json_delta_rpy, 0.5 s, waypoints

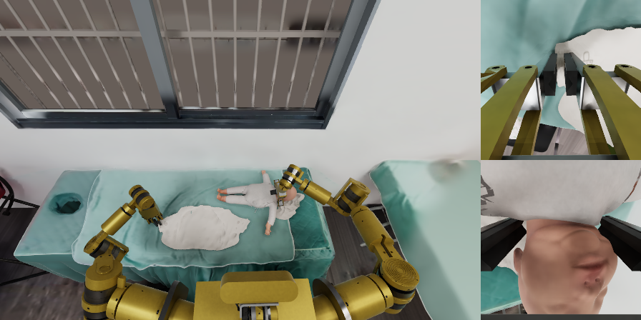R 593 -223 83, 38 -8 -92, 92 11 37, 84. L 444 495 34, 0 1 -100, 33 -94 0, 8. Camera -87 47 1286, 62 -3 -78, -3 -100 1

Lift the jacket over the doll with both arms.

{"right": {"position": {"x": 0.1, "y": -0.2, "z": -2.2}, "rotation": {"roll": 0.4, "pitch": 0.0, "yaw": 0.1}, "grip": 0.47}, "left": {"position": {"x": 0.1, "y": 2.1, "z": 0.5}, "rotation": {"roll": 0.0, "pitch": 0.0, "yaw": 0.1}, "grip": 0.00}}
